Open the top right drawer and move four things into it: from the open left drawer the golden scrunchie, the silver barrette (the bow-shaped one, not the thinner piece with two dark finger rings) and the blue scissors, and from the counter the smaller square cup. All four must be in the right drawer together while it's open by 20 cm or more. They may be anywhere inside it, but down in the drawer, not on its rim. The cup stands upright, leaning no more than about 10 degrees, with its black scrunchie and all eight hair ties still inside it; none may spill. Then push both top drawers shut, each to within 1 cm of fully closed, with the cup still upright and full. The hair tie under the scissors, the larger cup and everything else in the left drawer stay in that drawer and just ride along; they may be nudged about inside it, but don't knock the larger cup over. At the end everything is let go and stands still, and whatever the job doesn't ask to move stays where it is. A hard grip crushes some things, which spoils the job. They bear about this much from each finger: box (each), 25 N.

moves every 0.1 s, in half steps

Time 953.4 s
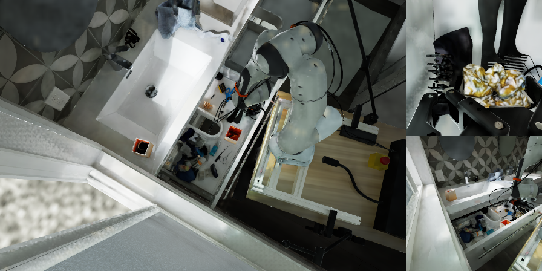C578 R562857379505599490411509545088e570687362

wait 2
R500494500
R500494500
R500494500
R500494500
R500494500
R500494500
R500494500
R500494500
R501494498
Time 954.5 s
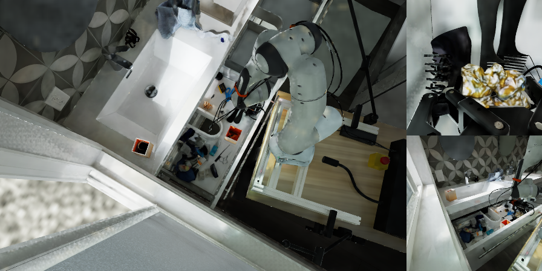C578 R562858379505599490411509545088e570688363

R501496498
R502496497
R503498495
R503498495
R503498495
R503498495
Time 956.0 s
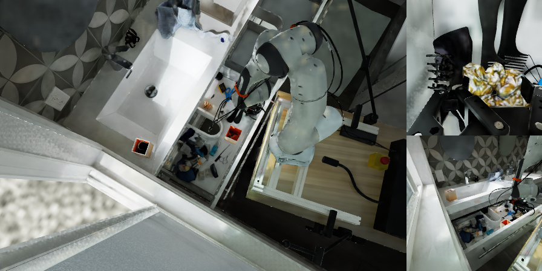C578 R562857379505599490411509545071e570687362

R498502499500500500460
R498502499500500500460
R498502499500500500460
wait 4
R497466498
R496430495
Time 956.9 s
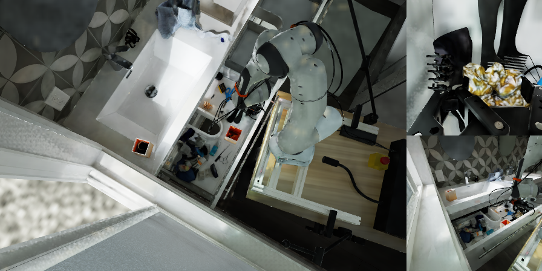C578 R562856379505599490411509545071e571685361

R495382492
R495344490
R502324497
R508316503
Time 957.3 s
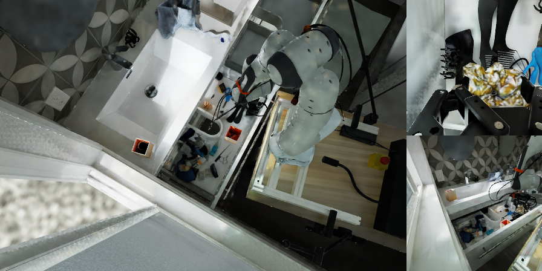C578 R561839379505599489411510544071e576672346

R524356526
R540400549
R552440568502504501490
R545472556
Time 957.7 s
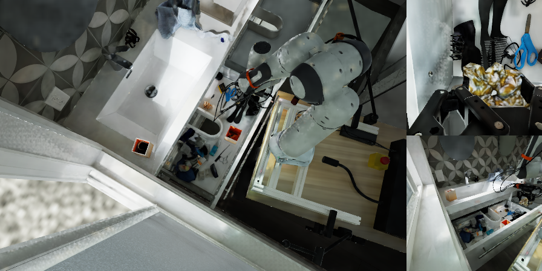C578 R565823385503599490412508546071e588663332

R546488569
R548496582
R553500597
R548504586
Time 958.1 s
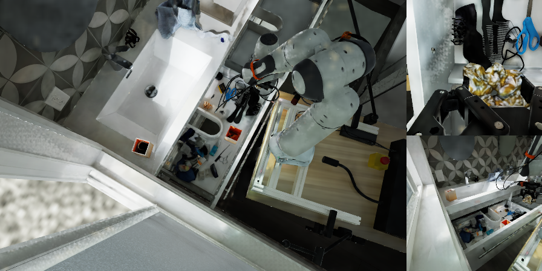C578 R569821392503599490412507546071e589663333

R550508590
R550510593498500496490
R554510602
R546512588
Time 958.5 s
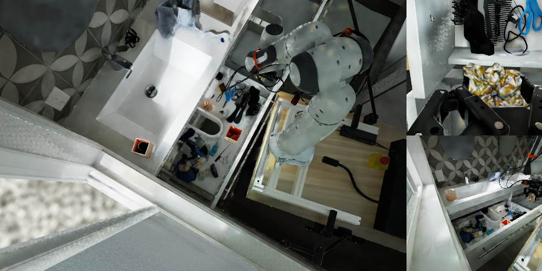C578 R576821404503599490412507547071e589665339

R547512591
R549514592
R552512601
R548512586
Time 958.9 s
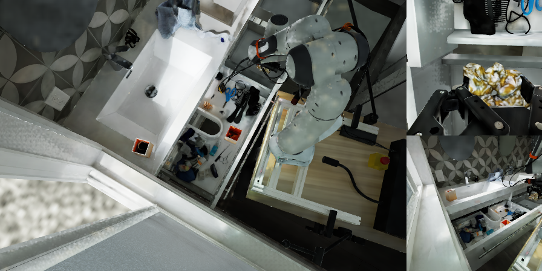C578 R582821415503599490412508547071e588668344

R550514590
R552514594499500497490
R557514602
R549514587
